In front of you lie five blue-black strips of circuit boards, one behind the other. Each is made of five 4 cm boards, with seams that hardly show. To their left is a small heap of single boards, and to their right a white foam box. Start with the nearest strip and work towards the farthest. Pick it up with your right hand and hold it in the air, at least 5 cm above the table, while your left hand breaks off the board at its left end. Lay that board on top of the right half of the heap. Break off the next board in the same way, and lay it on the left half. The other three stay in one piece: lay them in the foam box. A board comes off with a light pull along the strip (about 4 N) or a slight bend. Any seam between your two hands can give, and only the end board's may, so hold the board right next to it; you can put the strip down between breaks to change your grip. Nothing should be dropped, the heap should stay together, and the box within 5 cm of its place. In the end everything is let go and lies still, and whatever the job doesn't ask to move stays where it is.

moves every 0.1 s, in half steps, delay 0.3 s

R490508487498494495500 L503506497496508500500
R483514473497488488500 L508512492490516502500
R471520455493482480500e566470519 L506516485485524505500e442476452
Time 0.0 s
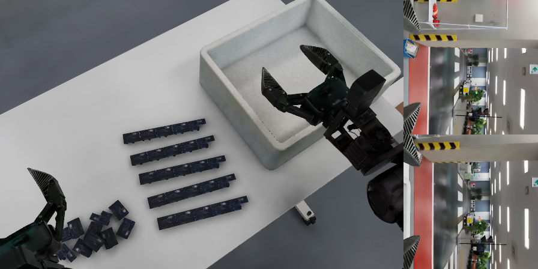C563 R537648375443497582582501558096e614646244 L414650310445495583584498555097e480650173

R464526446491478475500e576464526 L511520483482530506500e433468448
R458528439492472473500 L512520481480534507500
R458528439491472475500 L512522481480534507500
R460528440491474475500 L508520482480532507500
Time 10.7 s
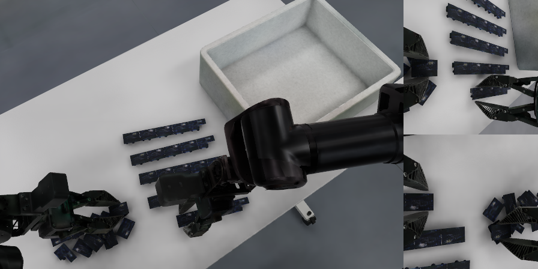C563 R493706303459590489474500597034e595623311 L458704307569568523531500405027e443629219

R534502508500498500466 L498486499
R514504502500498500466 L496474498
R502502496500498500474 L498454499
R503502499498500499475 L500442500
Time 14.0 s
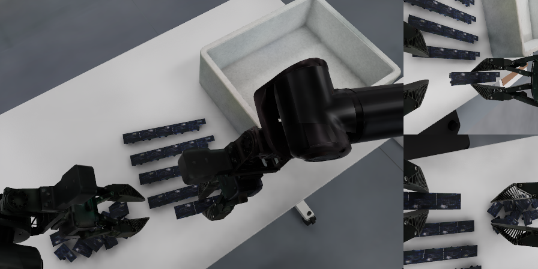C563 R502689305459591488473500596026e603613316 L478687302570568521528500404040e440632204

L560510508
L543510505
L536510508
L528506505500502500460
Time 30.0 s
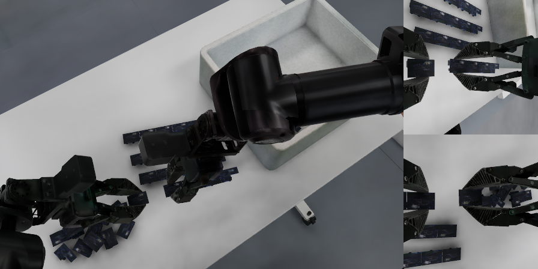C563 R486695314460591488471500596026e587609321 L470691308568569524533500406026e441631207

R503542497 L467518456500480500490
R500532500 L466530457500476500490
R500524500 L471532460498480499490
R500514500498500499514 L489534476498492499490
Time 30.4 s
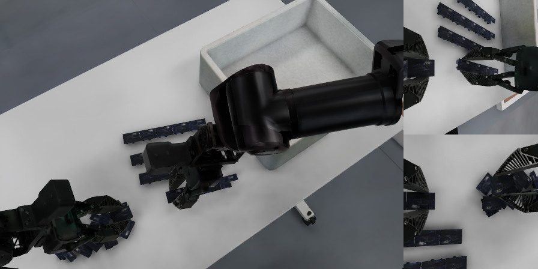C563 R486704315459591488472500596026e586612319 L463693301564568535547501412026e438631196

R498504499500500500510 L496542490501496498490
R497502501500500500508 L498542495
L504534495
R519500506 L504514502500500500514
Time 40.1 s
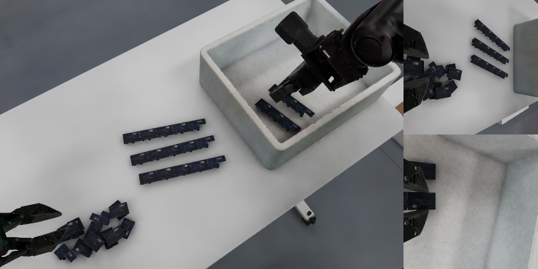C563 R548701383469590529568500573026e619604314 L434686297561568539554500416032e432625196

R501506498500500500511 L496498498
R501504498500500500505 L496498498
R502504496
R502504496
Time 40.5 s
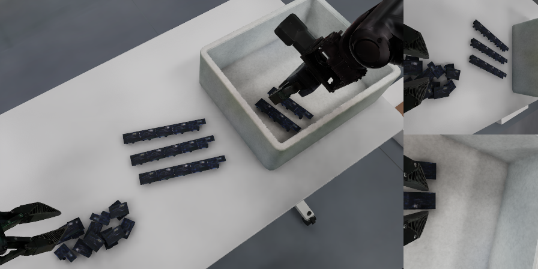C563 R548702383469591529569500573036e619604314 L434685297561568539554500416032e432624195

hold
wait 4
R500484500 L505500504
R500470500 L511500509500502500500
R500442506 L516502513502504501500
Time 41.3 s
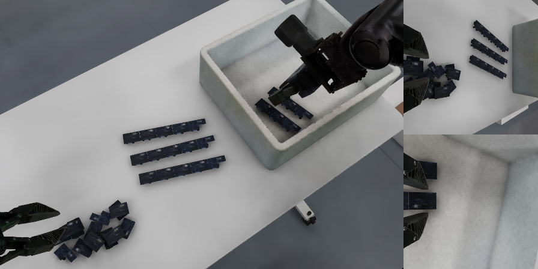C563 R548702382469591529569500573037e619604314 L434685297561568540555500416032e432624195

R498426506 L522502516500506500500
R497438507 L515504511
R496438505 L516502513500504500500
R496432500500498500500 L516504513500506500500
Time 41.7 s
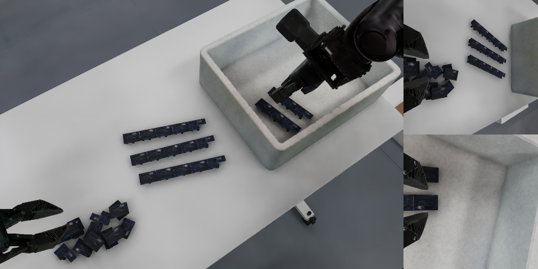C563 R548694382470591528569500573037e621601314 L436685299562568539553500415032e432625197

R490418504 L522504516500508500500
R493446506 L512504512
R479454493504492502500 L516502513500504500500
R467452475502484501500 L520504515500506500500
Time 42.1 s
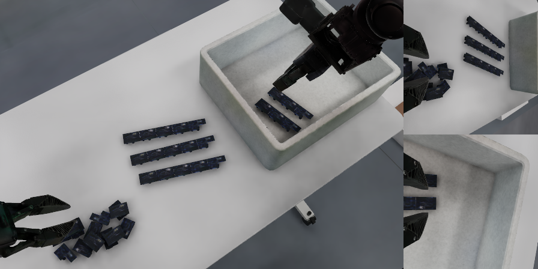C563 R548681381470591527568501573037e622597315 L439685301564568536550500413032e433625200

R454440470501482503500 L527504518500508500500
R449460467502480501500 L525504519500506500500
R440480462502476501500 L525502519500506500500
R435490453500474500500 L525502519500508500500
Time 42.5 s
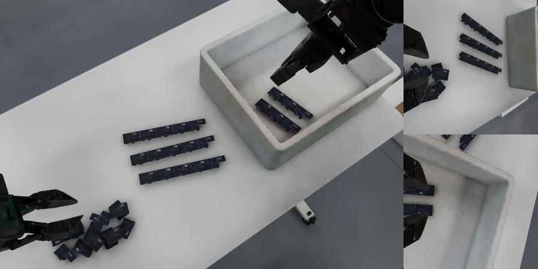C563 R543673377467591525562500579037e622594316 L443686304565568534547500412032e434626203

R460492472500486500500 L516502513
R458496471499486502500 L516504513500504500505
R450500464500480500500 L520504515499506502505
R436502451500474500500 L527504518500508500500
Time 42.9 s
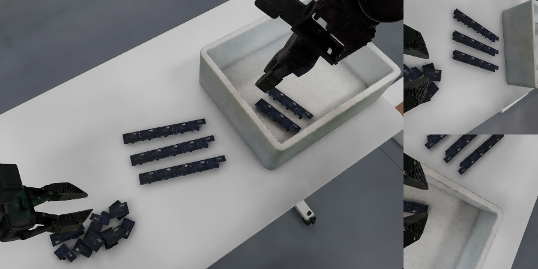C563 R532670370464591521550500587037e618594318 L447686307566568532543500410032e435626208

R459500470500484500500 L516502513
R460502470500484500500 L515504511500504500500
R452502465500480500500 L520502515499506502500
R436504451499476502500 L526502520499508502500
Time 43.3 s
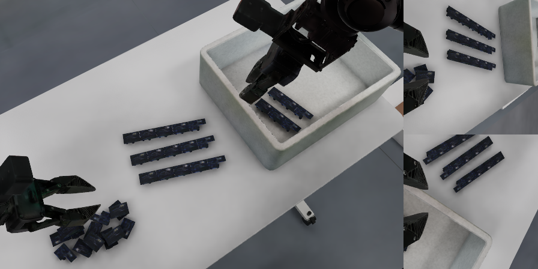C563 R523670363461591516538500593037e613596320 L450686309567568529540500408036e437626212

R460502470500484500500 L516502513
R462510471500484500500 L515504511500504500500
R453516467502480501500 L520504515500506500500
R440522453499476502500 L526502520500508500500
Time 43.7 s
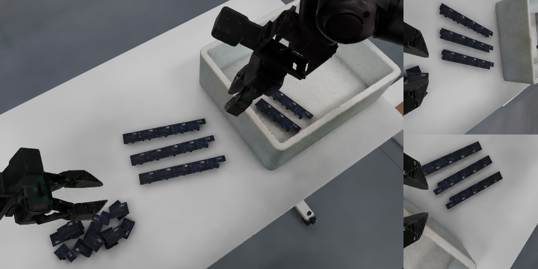C563 R514671355459591510525500597037e608597321 L454686312568568527537500407036e438626215

R462514471500486500500 L516502513
R465520474500488500500 L515502511500504500500
R458530471500484500500 L518504514500506500500
R448540459498480499500 L525504519500508500500
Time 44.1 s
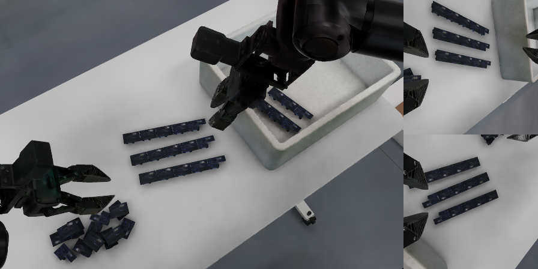C563 R505675349458591505513500599037e602599322 L457687315569568525534500406036e440625220

R470526474500488500500 L517502511
R471528477500488500500 L515502511499504502505
R463538474500484500500 L517502511499506502505
R455550462498482499500 L522502516500506500500
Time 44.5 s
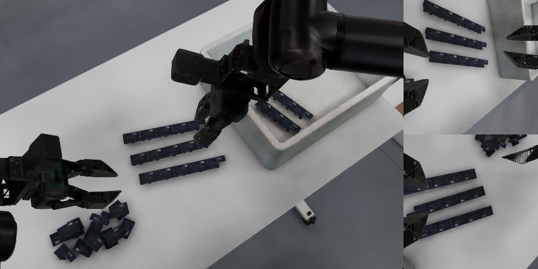C563 R497681343458591501502500600037e596602323 L460687317570568522530500405036e442625224

R474532478500490500500 L513502510
R474530480500490500500 L510502507500504500500
R469536480500486500500 L511502509
R467538471498486499500 L513502510
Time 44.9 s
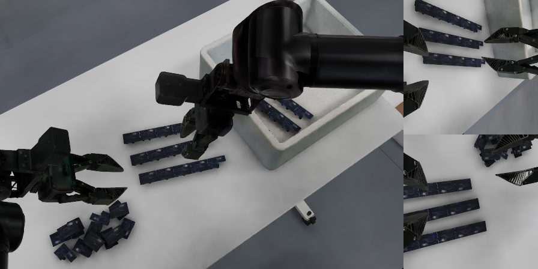C563 R490688337458591496492500600037e590604323 L463687319571568520528500404041e443624227

R475530481501490498500 L510502508499504502500
R483518489500494500500 L507502505e497488512
R484514491500494500500 L508502506e496488509
R487514495 L502506501
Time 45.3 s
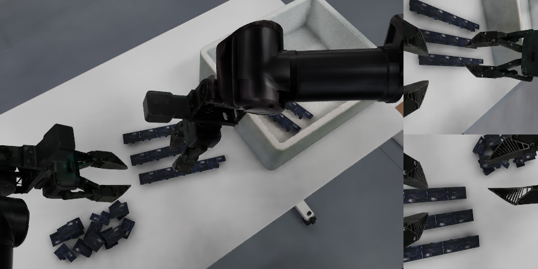C563 R484695333458591493483500599037e584607322 L465687321571568519526500403041e444623229

R487514490500496500500 L503504503
R489512495500496500500 L503502503
R492512494 L507500505500502500500
R492510494500496500500 L507500505
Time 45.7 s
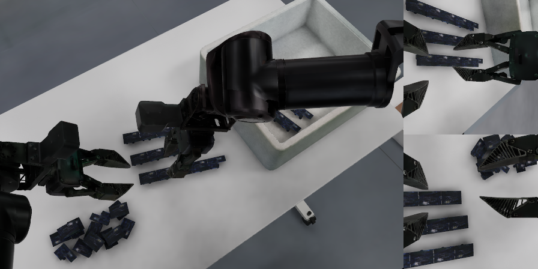C563 R482697331458591492480500598037e582608322 L465688321571568518525499403041e444622231

R492510494 L507500505
R493510495500496500500 L504502502
R496504498 L504502502
hold
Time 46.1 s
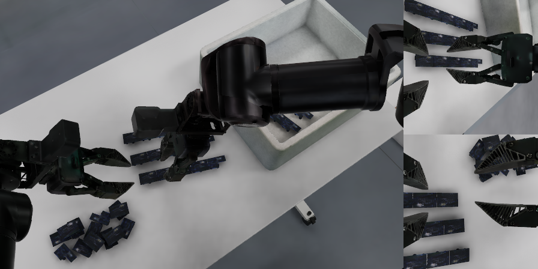C563 R480700330459591490477500597037e580608321 L466688322571568518525499403041e445621231

hold
hold
hold
hold
